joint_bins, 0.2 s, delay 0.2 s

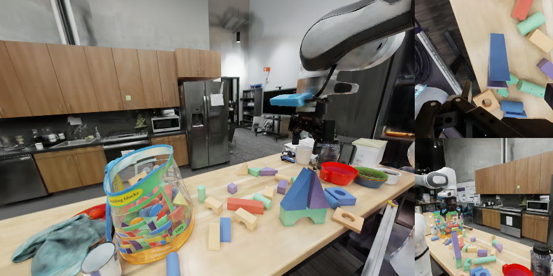R joints -35 -66 38 -157 36 96 99, 284 71 299, 2 3 -100, 85 -53 -1, 88. Camera 113 560 475, 80 -54 -27, -57 -82 -7

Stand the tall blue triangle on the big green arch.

129 128 127 127 127 129 129 255
